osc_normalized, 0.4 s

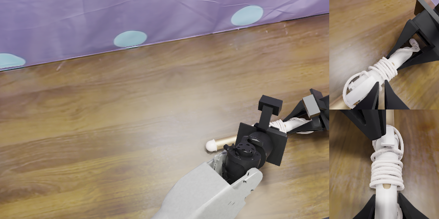R 399 -302 23, -1 76 -65, 100 2 0, 28. L 385 -235 72, 40 -60 -69, -63 -73 28, 7. Camera 174 71 966, 34 -9 -94, -25 -97 0

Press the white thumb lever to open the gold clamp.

[0.000, 0.000, 0.000, 0.000, 0.000, 0.000, 1.00, 0.027, 0.007, -0.086, 0.001, -0.012, 0.024, 0.84]
